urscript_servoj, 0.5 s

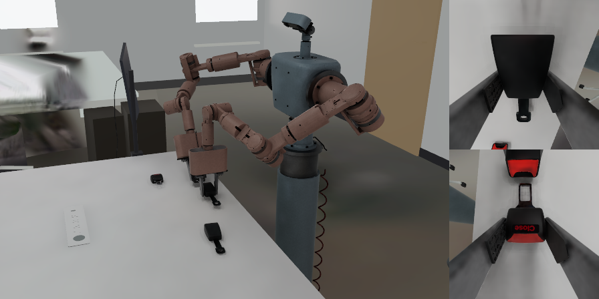R joints -15 61 -4 -86 97 53 -40, 401 -141 37, 0 51 -86, 100 0 0, 51. L joints -139 -114 165 -64 -41 100 11, 399 0 26, 0 1 -100, -100 0 0, 49. Camera 943 1679 850, -32 -88 -34, -94 34 0
servoj([-0.2577, 1.0623, -0.0715, -1.5020, 1.6982, 0.9254, -0.6904]) # right
rq_move(97) # right
servoj([-2.4178, -1.9969, 2.8811, -1.1222, -0.7231, 1.7378, 0.1897]) # left
rq_move(103) # left

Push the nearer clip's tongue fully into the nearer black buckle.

servoj([-0.2475, 1.1175, -0.0800, -1.4942, 1.6609, 0.9319, -0.6191]) # right
rq_move(224) # right
servoj([-2.4178, -1.9969, 2.8813, -1.1222, -0.7231, 1.7378, 0.1887]) # left
rq_move(239) # left
